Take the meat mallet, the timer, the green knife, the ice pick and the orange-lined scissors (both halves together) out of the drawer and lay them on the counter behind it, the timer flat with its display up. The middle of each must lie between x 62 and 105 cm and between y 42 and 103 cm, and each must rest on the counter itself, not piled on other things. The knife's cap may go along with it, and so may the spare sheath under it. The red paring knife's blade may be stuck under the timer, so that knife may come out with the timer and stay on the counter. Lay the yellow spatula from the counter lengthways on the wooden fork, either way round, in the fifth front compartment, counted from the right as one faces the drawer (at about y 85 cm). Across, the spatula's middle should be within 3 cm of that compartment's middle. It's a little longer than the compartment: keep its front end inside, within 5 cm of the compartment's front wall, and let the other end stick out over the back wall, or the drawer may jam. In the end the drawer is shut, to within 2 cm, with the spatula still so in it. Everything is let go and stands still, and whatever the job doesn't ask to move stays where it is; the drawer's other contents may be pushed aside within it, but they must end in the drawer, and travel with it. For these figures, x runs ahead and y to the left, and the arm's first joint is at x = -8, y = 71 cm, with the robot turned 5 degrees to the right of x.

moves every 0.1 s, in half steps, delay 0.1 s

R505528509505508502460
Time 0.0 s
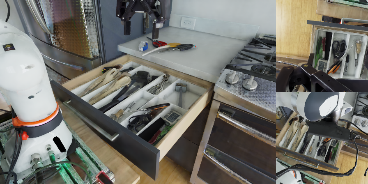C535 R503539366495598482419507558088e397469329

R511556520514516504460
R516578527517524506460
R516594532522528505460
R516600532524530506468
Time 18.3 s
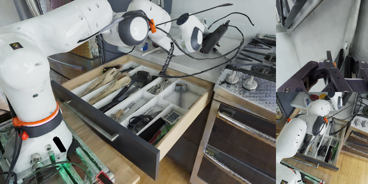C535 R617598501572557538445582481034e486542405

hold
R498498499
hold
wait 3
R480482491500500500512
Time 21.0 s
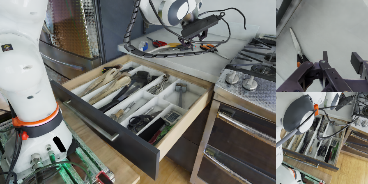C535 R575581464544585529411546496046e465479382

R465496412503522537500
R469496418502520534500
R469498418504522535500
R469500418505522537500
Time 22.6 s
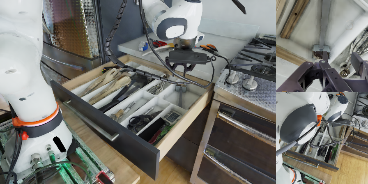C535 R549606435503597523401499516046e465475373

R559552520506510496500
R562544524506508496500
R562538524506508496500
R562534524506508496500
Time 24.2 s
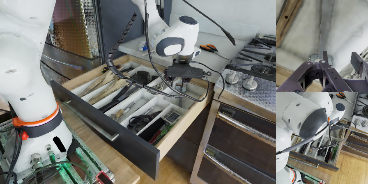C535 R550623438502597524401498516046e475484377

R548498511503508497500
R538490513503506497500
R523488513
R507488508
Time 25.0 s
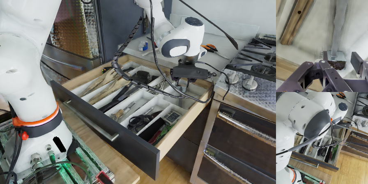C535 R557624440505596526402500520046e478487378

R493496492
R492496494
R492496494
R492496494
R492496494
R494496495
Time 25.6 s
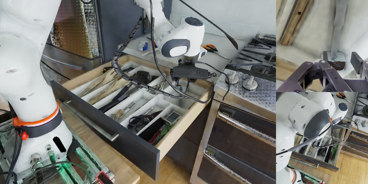C535 R557624440505597526402500520046e478487378

R495496496
R498498499
hold
hold
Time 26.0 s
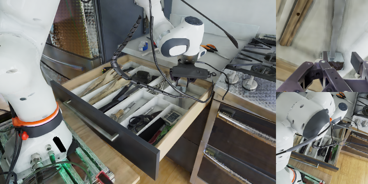C535 R556623439505597525402499520046e477486377

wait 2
R503528508
R503548512
R506560516
R511566520
R517560525
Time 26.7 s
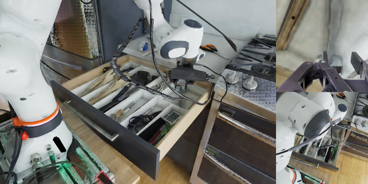C535 R554627439503597525402498520046e479487378

R525554527502500495500
R527544528502500495500
R528538526503500493500
R527534523501500492500
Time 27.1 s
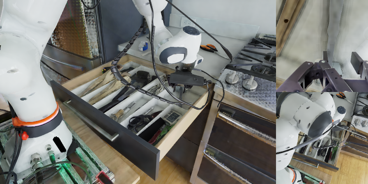C535 R554633440502597524402497520046e481491380

R527534523501500492500
R525534522501500494500
R526534521501500494500
R527530519501500494500
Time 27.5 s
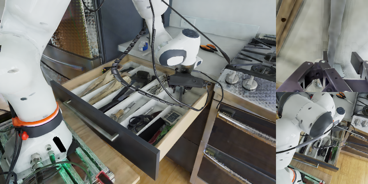C535 R554636441502597525402497520046e482493381

R526524516501500494500
R525520513501500494500
R525516513501500494500
R523516513501500494500
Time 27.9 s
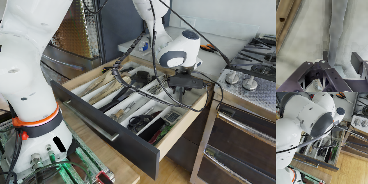C535 R554637442502597525402497520046e483495381

R523516513501500494500
R519516511
R514512508
R507508503
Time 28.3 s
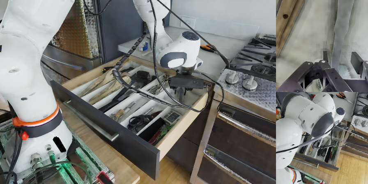C535 R556639443504597525402499520046e484496382

R504502502
hold
R499494497
R496494498
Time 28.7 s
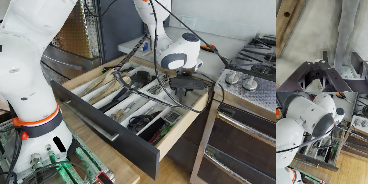C535 R558640444505597525402500520046e485498383

R496496498
R496496498
R496496498
R496496498
R496496498
R496496498
R496496498500500500460
R496496498500500500460
R495496498500500500460
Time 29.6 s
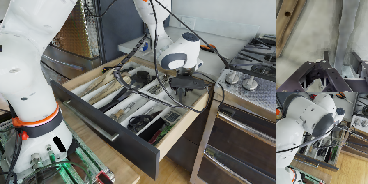C535 R558640444505597525402500520038e485498383

R495498498500500500467
R495498498500500500478
R495500498500500500486
R495500498500500500486
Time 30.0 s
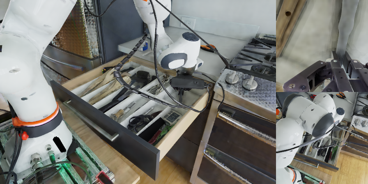C535 R558639444505597525402500520014e485497382

R496500498500500500486
hold
hold
hold
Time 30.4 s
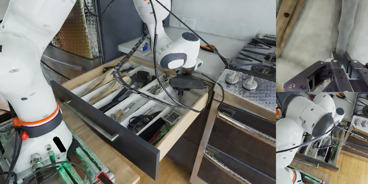C535 R557639443505597525402500520014e484496382

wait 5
R501470498
R497442497
R496414494
R492396490
R470406469
R453424448
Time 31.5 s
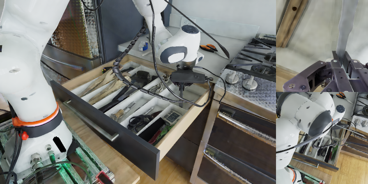C535 R558630443507596525402502520014e481491381

R442422439499500506490
R440414438501500507490
R454382457502498505490
R468352474502496505490
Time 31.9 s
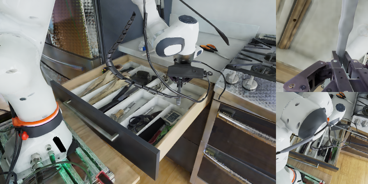C535 R552620436507597524402502522014e473481376

R480332491503496503490
R489324500
R512348512503508503490
R536374523503520503490
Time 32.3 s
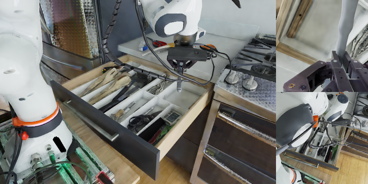C535 R550598434507597524402502521014e461472371

R563420535503530503490
R585454545500536504490
R585482545500532504490
R592498553500532504490
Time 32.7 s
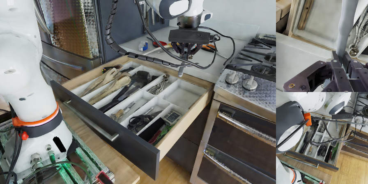C535 R556585437511596524407502536014e456469370

R600504556500534504490
R601504554500532504490
R606504557500534504490
R610502559498534504490
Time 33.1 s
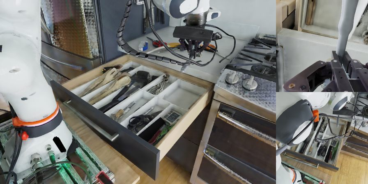C535 R565585442515596523413501550014e462473373

R606502557498532504490
R608502558498534504490
R610504559498536504490
R605506554498534504490
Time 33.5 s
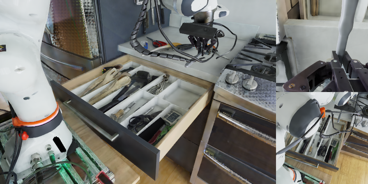C535 R578584449518596521425500566014e470481379

R607510555497534503490
R609514556497536503490
R599514549497532503490
R580536541497522501490
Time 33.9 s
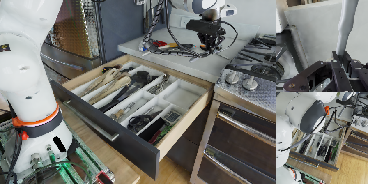C535 R590584456521596517439499579014e477490385

R559554529496514500490
R545564518496508500490
R534560513495504502490
R530548511
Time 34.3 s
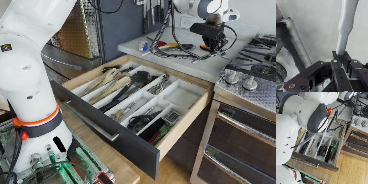C535 R597591459521596516446499584014e482499390

R526534510
R523526508
R519522506
R517522506
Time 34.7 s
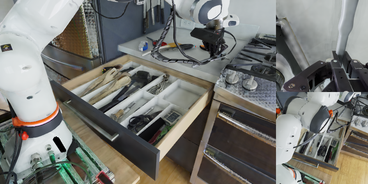C535 R598596460521597515446499584014e484504391

R516524503
R516526503
R516526503
R517520506
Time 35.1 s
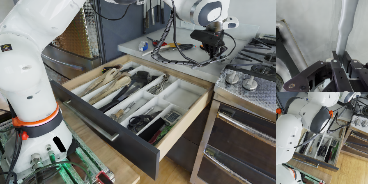C535 R598598460520597515446499584014e485505391

R519514506
R519510506
R519506506
R517506506
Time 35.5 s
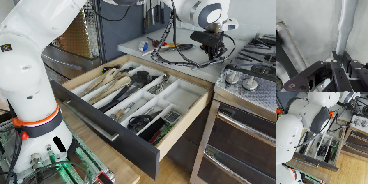C535 R598600460520597514446499584014e485506392

R517508506
R515508505
R512506503
R506502501
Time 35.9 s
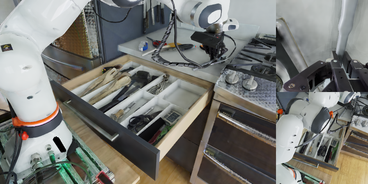C535 R600600461521597514446499584014e486507392

R502500501
hold
R495500498
R495500496
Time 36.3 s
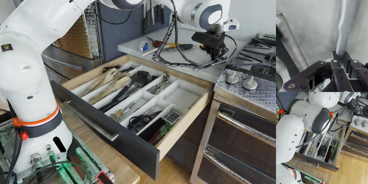C535 R601600461522596514446500584014e486509393

R495500496
R495500496
R495500498
R495500498
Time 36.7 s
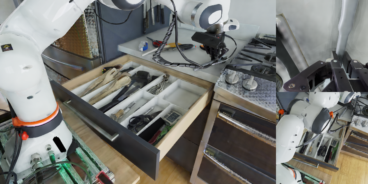C535 R601601461522597514446500584014e486509393

R495500498
R496500498
R496500498500502500518
R496500498500502500518
R496500498500502500518
R496500498500500500509
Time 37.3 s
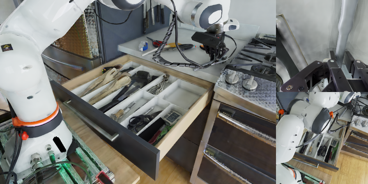C535 R601601461522597514446500584027e486509393

R496500498
R496500498
R496500498
R497500497
R497500497
R497500497
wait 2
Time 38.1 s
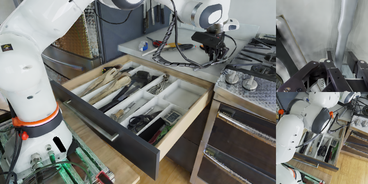C535 R600600461522597514446500584032e486509393

hold
hold
hold
hold
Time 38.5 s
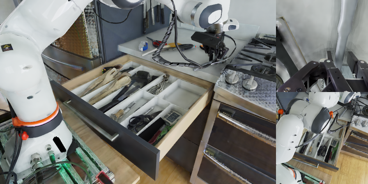C535 R600600460521597514446500584032e486508392

hold
R494454493501500498487
R487408485501500498487
R467400465496498500490
R446412445490494502500
